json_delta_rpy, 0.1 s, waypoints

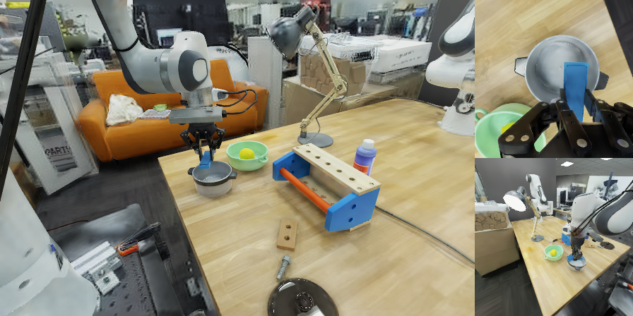R 412 274 98, 0 -2 -100, -81 59 -1, 31. Camera 161 -336 451, 45 75 -49, 84 -53 -5

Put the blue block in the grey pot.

{"arm": {"position": {"x": 0.2, "y": -16.4, "z": 1.2}, "rotation": {"roll": 1.0, "pitch": 0.3, "yaw": 1.9}, "grip": 0.01}}
